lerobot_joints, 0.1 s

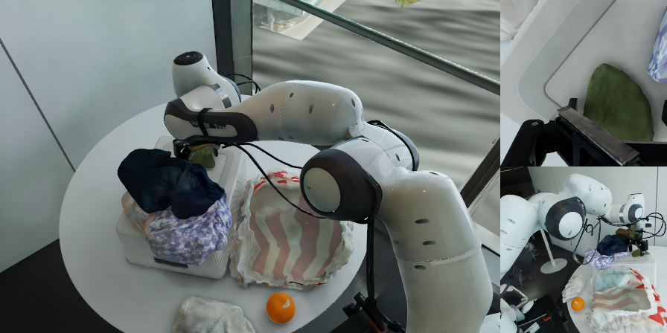R joints -8 49 22 -69 -18 115 16, 751 90 165, 0 0 -100, 4 100 0, 84. Camera 60 336 969, 56 -33 -76, -51 -86 0
{"j1.pos": -7.7, "j2.pos": 48.7, "j3.pos": 21.9, "j4.pos": -69.1, "j5.pos": -17.9, "j6.pos": 115.0, "j7.pos": 16.5, "grip.pos": 96}

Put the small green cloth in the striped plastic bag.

{"j1.pos": -7.7, "j2.pos": 48.7, "j3.pos": 21.9, "j4.pos": -68.7, "j5.pos": -17.8, "j6.pos": 114.6, "j7.pos": 16.5, "grip.pos": 95}
